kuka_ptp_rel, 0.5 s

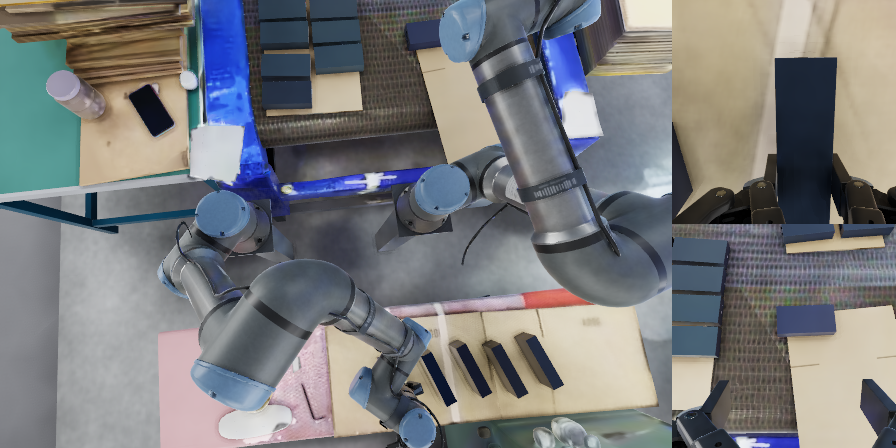R joints -73 -55 -112 -76 82 15, 381 -326 553, 48 -1 -88, 0 -100 1, 87. L joints -221 -130 -100 -41 90 37, -510 -119 70, 0 0 -100, -20 98 0, 35. Camera -200 16 1171, 17 -2 -98, -11 -99 0

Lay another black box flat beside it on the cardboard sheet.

L: PTP_REL {A1 0.31, A2 7.91, A3 0.18, A4 -7.87, A5 0.13, A6 -0.04}
L: GRIP(0.0)
